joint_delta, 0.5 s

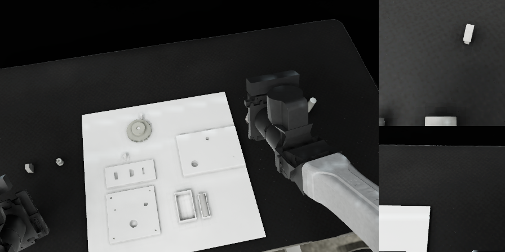R joints 5 99 59 6 4 3, 465 -220 97, 83 0 -55, 0 -100 -1, 13. L joints 8 90 44 -5 -5 -6, 347 309 32, 61 17 -78, 27 -96 0, 52. Camera 145 -1 763, 44 -10 -89, -22 -98 0

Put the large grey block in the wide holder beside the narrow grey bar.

R638661734448496491487 L495503496500492495501
